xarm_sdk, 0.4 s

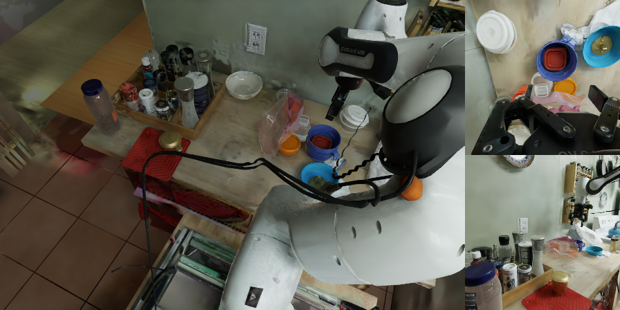R 529 -5 199, 2 9 -100, -100 3 -1, 87. Camera -193 -16 878, 53 25 -81, 43 -90 0
arm.set_servo_cartesian([528.6, -4.7, 199.0, -179.2, 5.3, -91.4])
arm.set_gripper_position(850)

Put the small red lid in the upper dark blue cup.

arm.set_servo_cartesian([522.0, -8.6, 202.1, -180.3, 5.0, -90.5])
arm.set_gripper_position(847)
